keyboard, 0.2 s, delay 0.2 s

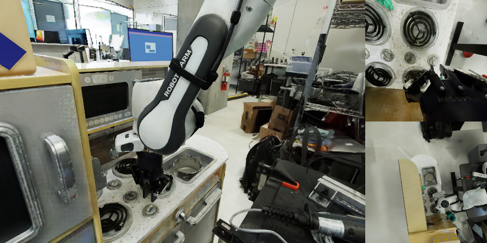R -76 417 451, 0 100 0, 88 0 -48, 28. Camera 484, 2 36 93, 100 -5 0

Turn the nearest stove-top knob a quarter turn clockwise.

> f6
